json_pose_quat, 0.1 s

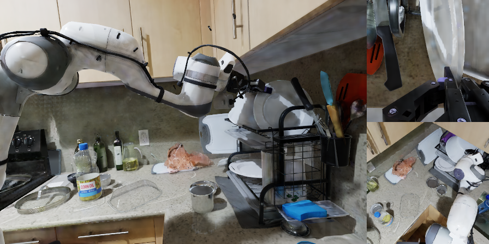R 798 -337 463, 79 -54 -29, 54 84 -6, 6. Camera 88 -642 457, 68 73 -12, 72 -69 -8
{"arm": {"position": [0.798, -0.337, 0.463], "rotation": [0.564, 0.212, 0.775, -0.191], "gripper": 0.006}}

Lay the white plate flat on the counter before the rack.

{"arm": {"position": [0.791, -0.329, 0.480], "rotation": [0.563, 0.217, 0.774, -0.192], "gripper": 0.000}}
